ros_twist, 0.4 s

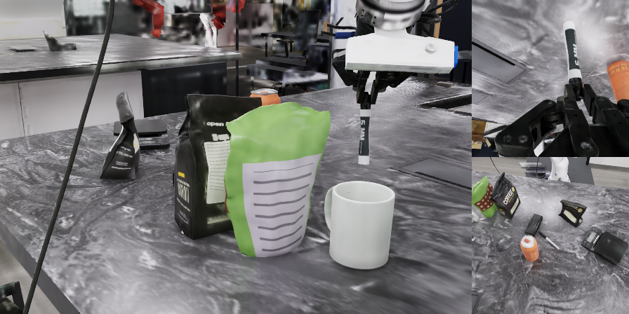R 587 -405 191, 45 39 -81, -62 79 3, 17. Camera -184 -829 354, 70 65 -30, 68 -73 0

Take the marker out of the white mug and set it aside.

twist: {linear: {x: 0.084, y: 0.021, z: -0.046}, angular: {x: 0.10, y: -0.18, z: 0.06}}
gripper: {position: 0.000}
